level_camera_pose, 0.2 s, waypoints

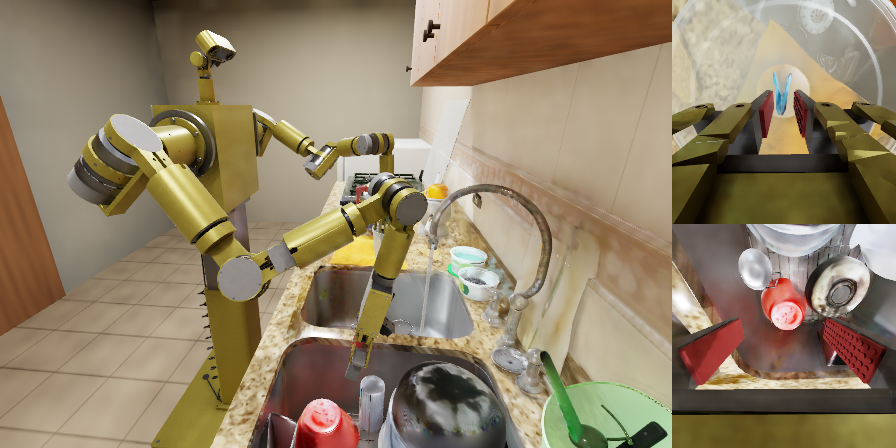R 36 496 536, -24 97 5, -18 0 -98, 82. L 182 460 1062, 6 100 -4, -89 3 -46, 23. Camera 763, 0 34 94, 100 0 0
R509624384476597505482500402082 L546615516506600496411503454023

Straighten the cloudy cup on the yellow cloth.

R509624384476597505482500402083 L546614515506600496411503454023
